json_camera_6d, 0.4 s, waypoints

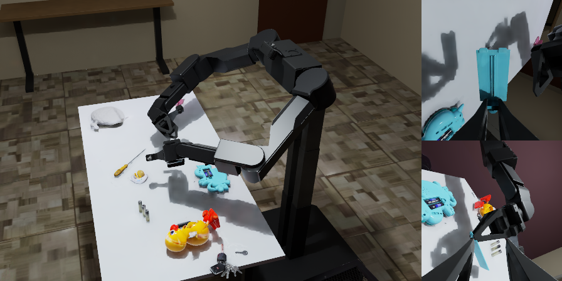R -154 -28 1914, 47 47 -75, -50 -55 -66, 37. L -138 52 1875, 2 5 100, -18 -98 5, 12. Camera 1202, 0 -83 -56
{"right": {"position": [-0.154, -0.028, 1.914], "rotation": [0.727, -0.686, 0.017, -0.504, -0.551, -0.664], "gripper": 0.037}, "left": {"position": [-0.138, 0.052, 1.875], "rotation": [-0.983, 0.185, 0.007, -0.184, -0.982, 0.047], "gripper": 0.012}}

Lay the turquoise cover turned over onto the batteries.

{"right": {"position": [-0.154, -0.028, 1.914], "rotation": [0.728, -0.686, 0.017, -0.504, -0.551, -0.664], "gripper": 0.038}, "left": {"position": [-0.128, 0.023, 1.860], "rotation": [-0.948, 0.317, -0.031, -0.304, -0.931, -0.202], "gripper": 0.000}}
